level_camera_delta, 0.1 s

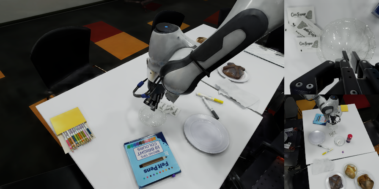R 90 546 467, 2 100 0, -61 1 -79, 14. Camera 618, 5 71 70, 100 -7 0

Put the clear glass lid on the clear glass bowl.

R520434529499499502486
